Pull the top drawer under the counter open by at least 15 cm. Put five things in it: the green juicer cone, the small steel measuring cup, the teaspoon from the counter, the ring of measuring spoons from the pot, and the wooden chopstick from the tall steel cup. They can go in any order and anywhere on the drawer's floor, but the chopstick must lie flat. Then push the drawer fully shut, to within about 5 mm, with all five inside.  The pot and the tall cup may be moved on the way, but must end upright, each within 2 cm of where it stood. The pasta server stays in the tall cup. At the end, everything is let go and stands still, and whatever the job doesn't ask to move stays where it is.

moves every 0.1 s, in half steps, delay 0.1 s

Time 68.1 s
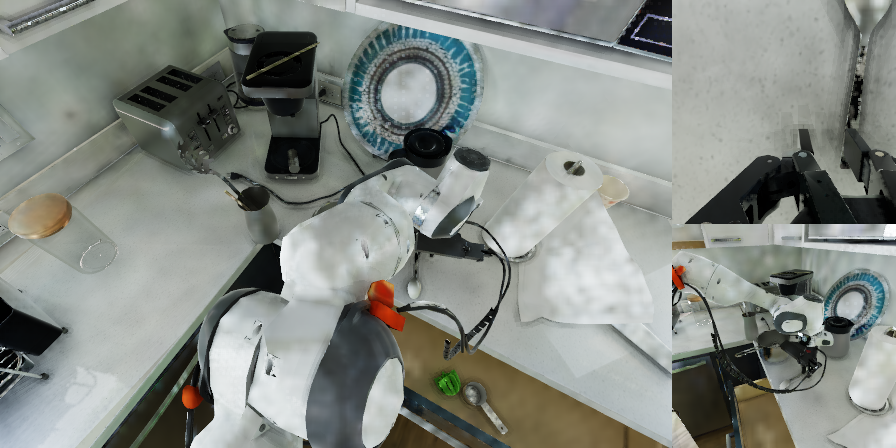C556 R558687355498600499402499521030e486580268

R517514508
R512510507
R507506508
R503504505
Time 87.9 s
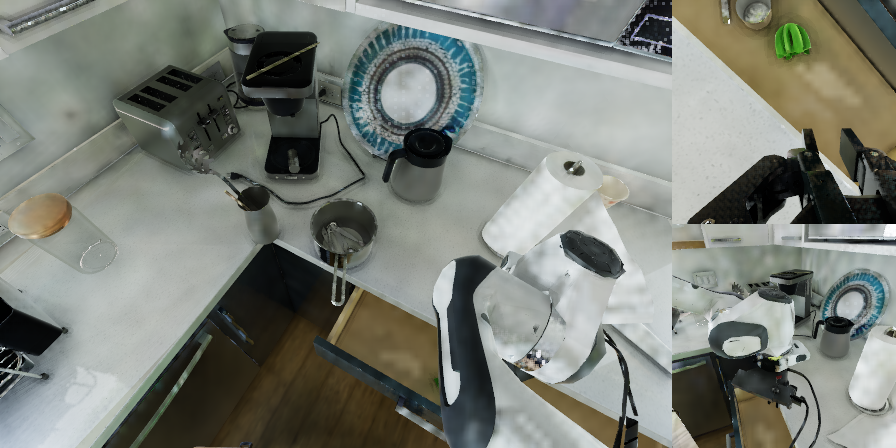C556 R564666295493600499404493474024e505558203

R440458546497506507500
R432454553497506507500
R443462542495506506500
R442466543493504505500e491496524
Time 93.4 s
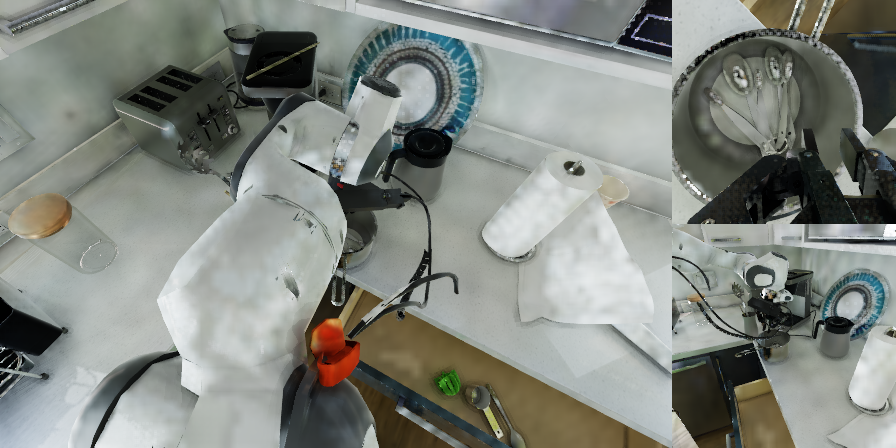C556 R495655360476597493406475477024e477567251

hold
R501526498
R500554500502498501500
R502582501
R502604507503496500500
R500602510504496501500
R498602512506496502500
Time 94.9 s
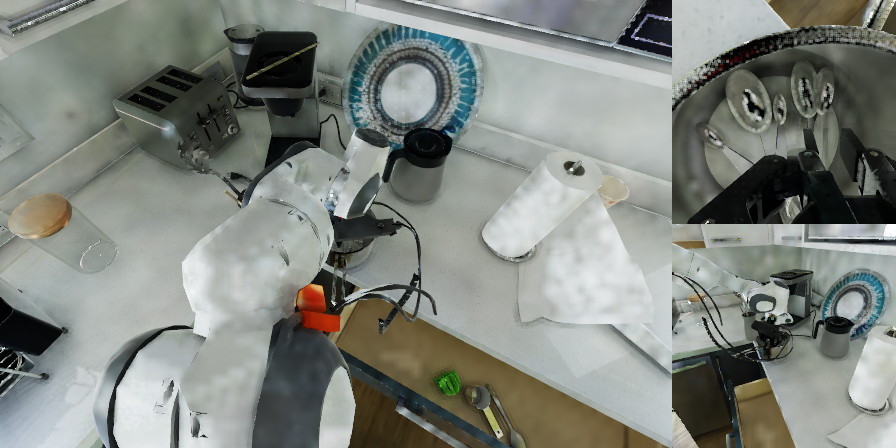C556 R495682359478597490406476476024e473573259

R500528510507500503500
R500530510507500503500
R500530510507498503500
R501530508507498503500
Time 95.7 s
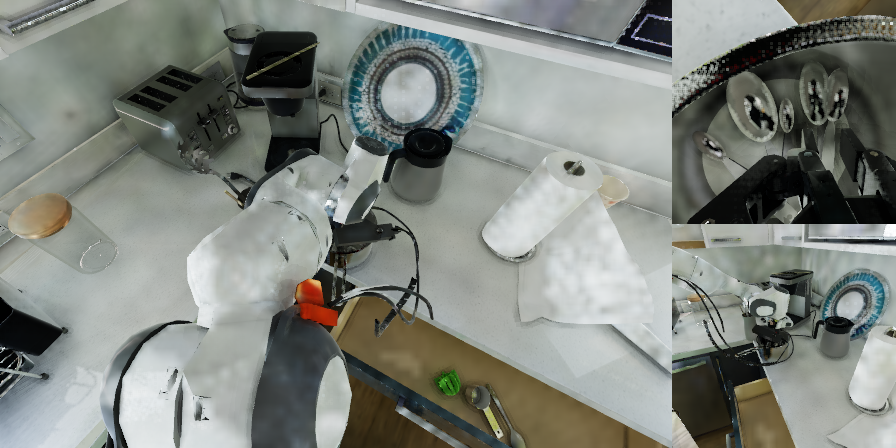C556 R495686359478597490406476476024e473575261

R498510509507500503500
R499510507507500503500
R501510506506498502500
R500506503
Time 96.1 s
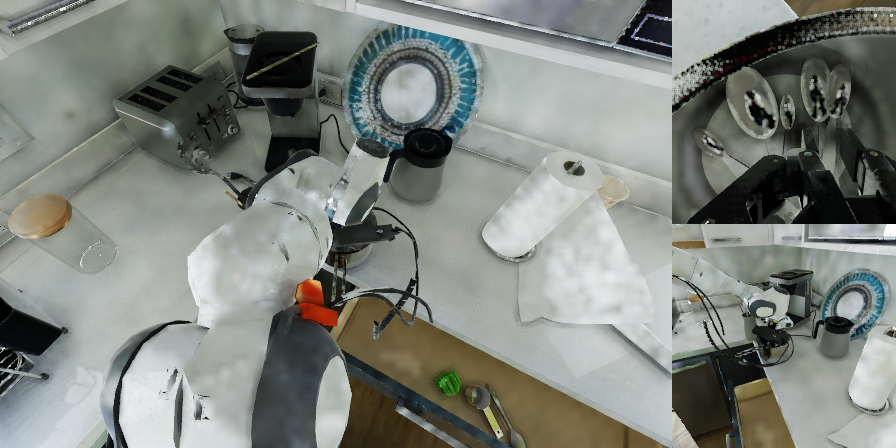C556 R495687360477597492406476476024e473575261

R500506500
R500506500
R500506497
R500506497
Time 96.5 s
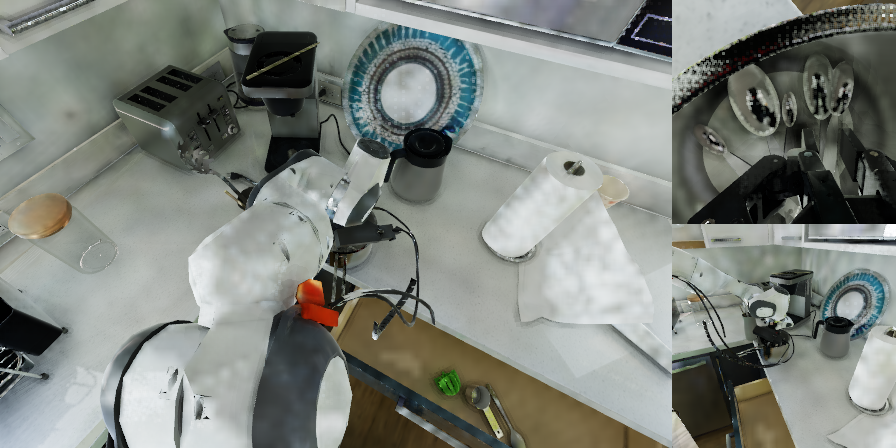C556 R495687360476597493406475475024e473575261

R500506497500500500476
R500506497500500500476
R500506497500500500479
R497504497500500500488
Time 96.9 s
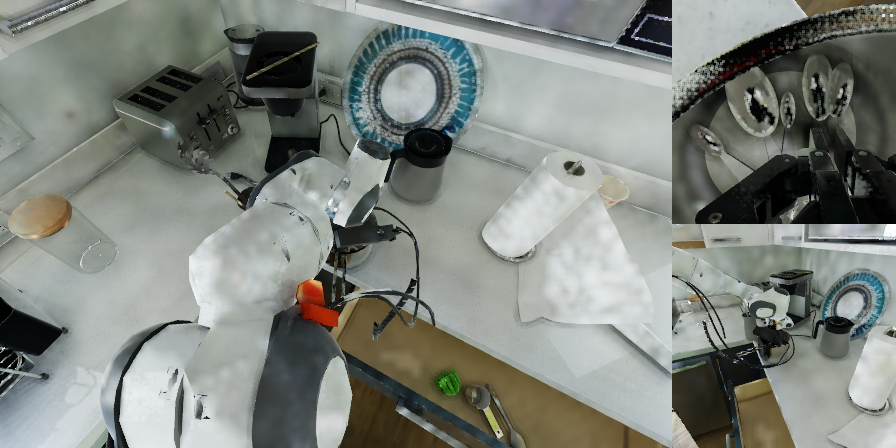C556 R495687360477597494406476475012e473575261

R498504496500500500489
R498504496500500500489
R498504496
R498504496
R498504496
R498504496
R498504496
R498504496
R498504496
R498504496
R498504496
R498504496
R498504496
R498504496
R503496490
R508486483
R508468481
R509450479
R509428482
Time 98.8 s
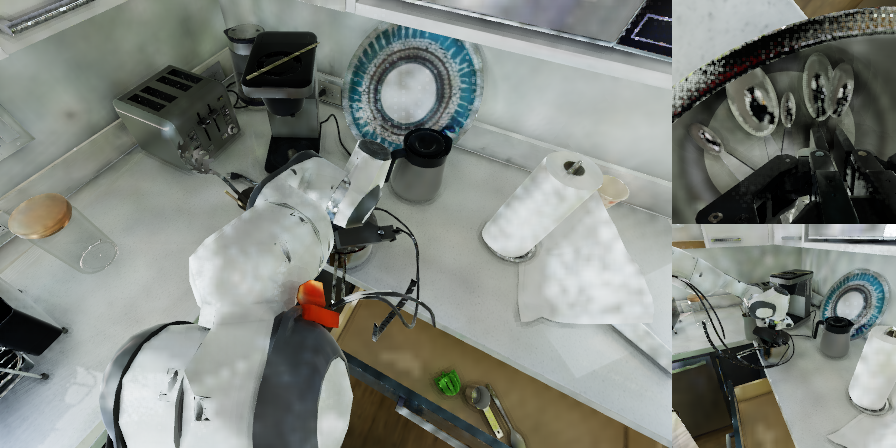C556 R495687360476597494406475475012e473574260

R508412483
R504400483
R499396482
R499394482493502499490
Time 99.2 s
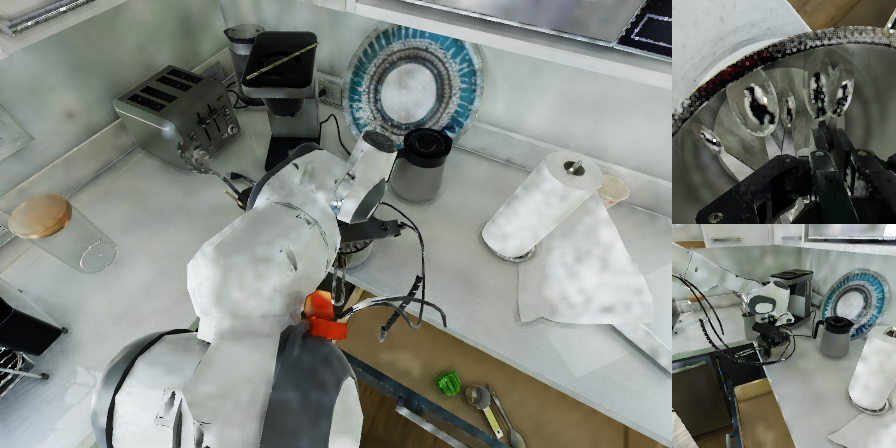C556 R497679360476597496407476473012e475571257

R500396484493504499490
R501396486493504497490
R503396487493504497490
R510382478494500495490
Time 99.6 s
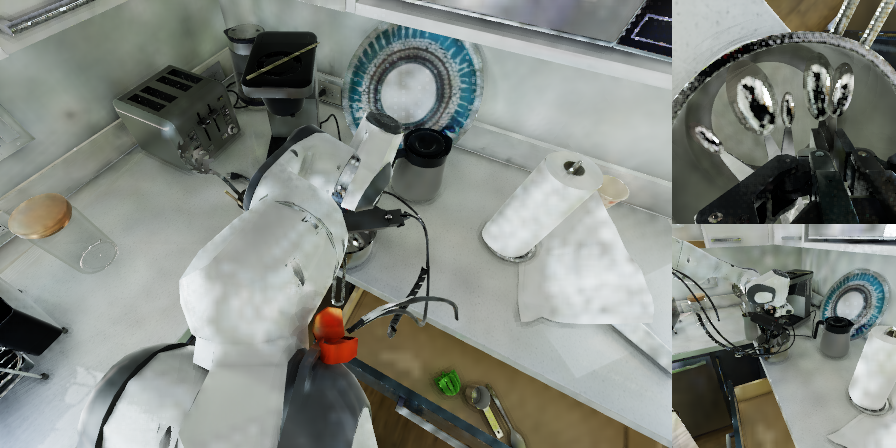C556 R496668359475597496407475473012e477568253

R518366468494498495490
R535388444495492493490
R549416424496488492490
R557446407496486492490
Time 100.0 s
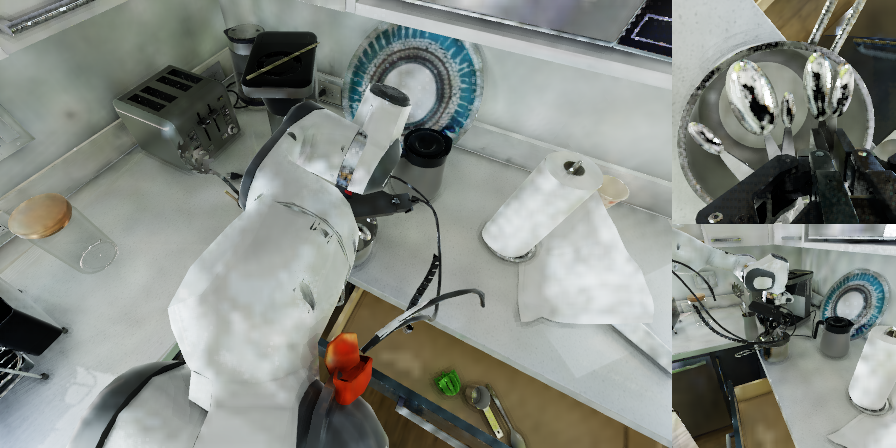C556 R499654357477597496408477470012e479565247

R541468417497488495490
R539480413498486496490
R543484411499482494490
R551486408502480494490
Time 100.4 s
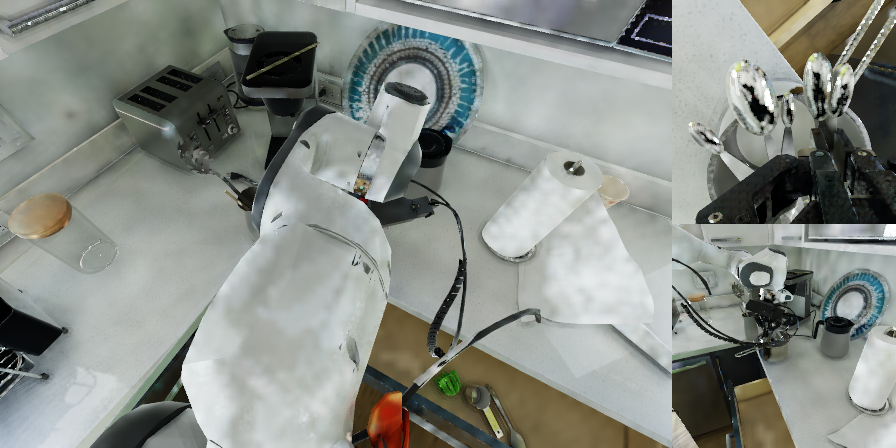C556 R506651347481598493409480464012e484561239

R539484426504484495490
R540488424505486497490
R544494420505484497490
R552500413504482495490
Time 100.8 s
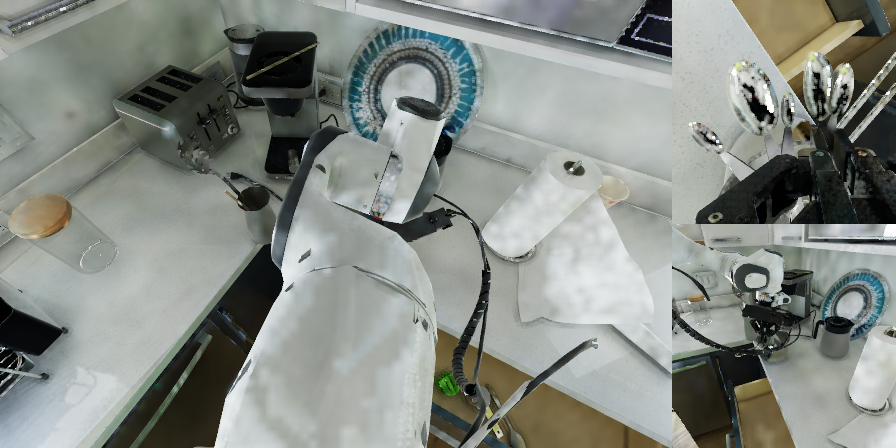C556 R513651337485599492412483456012e490558230

R542498429504486498490
R542504429504488498490
R548512428505488497490
R555520419507486495490
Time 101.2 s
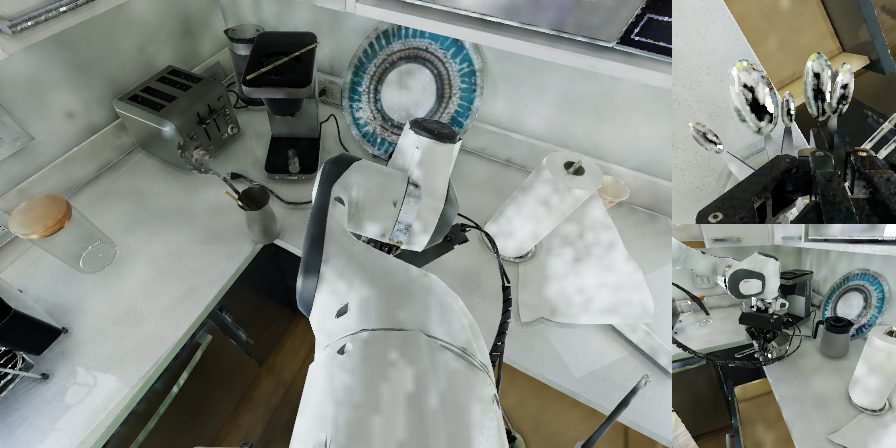C556 R519654327487599492416485449012e495556221

R545514434505490497490
R543520434504490498490e529502431
R543526434504490498490e526504436
R549538429504490495490
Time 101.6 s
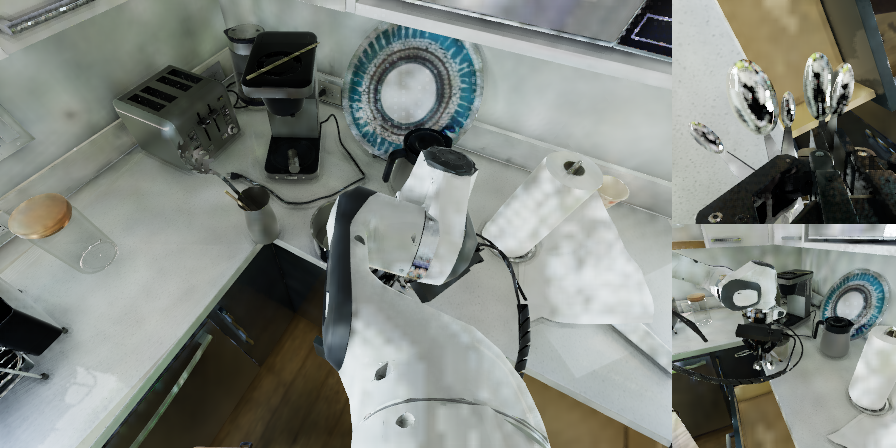C556 R525658318489599493419487443012e499556213

R541528443504492495490
R539530442505492497490
R540534440505492497490
R545542434504492495490
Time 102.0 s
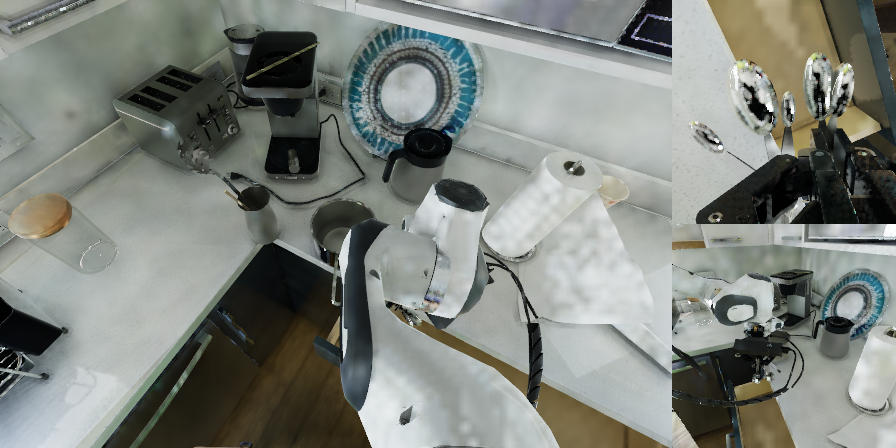C556 R530665310491599493422489439012e501557208

R539532444503494497490
R541534443504494498490
R544536443504494498490
R551544436505492497490
